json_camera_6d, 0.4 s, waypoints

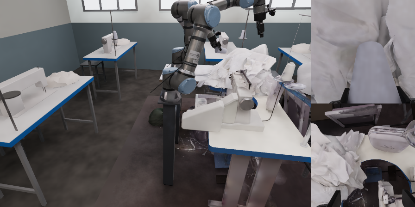R 780 -503 1473, 28 85 45, -25 52 -82, 87. L 655 -552 2051, 57 76 31, 24 21 -95, 68. Camera 812, -2 -88 -48
{"right": {"position": [0.780, -0.503, 1.473], "rotation": [0.928, -0.116, -0.355, -0.247, 0.520, -0.817], "gripper": 0.087}, "left": {"position": [0.655, -0.552, 2.051], "rotation": [0.784, -0.618, 0.058, 0.238, 0.213, -0.948], "gripper": 0.068}}

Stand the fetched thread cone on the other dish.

{"right": {"position": [0.760, -0.497, 1.501], "rotation": [0.977, -0.007, -0.214, -0.185, 0.475, -0.860], "gripper": 0.088}, "left": {"position": [0.697, -0.514, 1.888], "rotation": [0.574, -0.819, -0.012, 0.045, 0.046, -0.998], "gripper": 0.029}}
